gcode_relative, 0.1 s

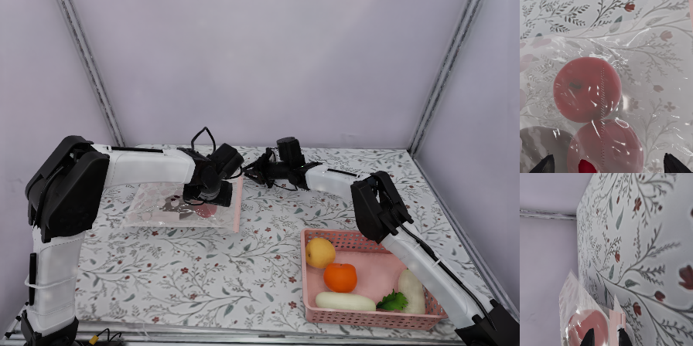R 555 71 53, 37 86 -34, -1 -37 -93, 16. L 410 175 84, 57 21 -79, 1 -97 -25, 80. Camera -181 6 668, 76 2 -64, 2 -100 -1

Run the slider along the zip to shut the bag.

T1 G91 G1 X0.0 Y0.0 Z0.0 A-0.1 B-0.1 C0.1 S7.9
T2 G91 G1 X0.0 Y0.0 Z0.0 A0.0 B0.0 C0.0 S80.3
